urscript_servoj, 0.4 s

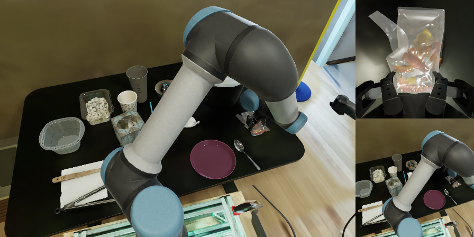R joints -244 -46 99 -143 -90 -73, 393 -512 21, 0 0 -100, 15 -99 0, 53. Camera -201 0 866, 64 -15 -75, -23 -97 0
servoj([-4.2660, -0.8032, 1.7253, -2.4900, -1.5703, -1.2745])
rq_move(96)

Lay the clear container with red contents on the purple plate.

servoj([-4.2709, -0.9400, 1.8270, -2.4536, -1.5705, -1.3105])
rq_move(217)
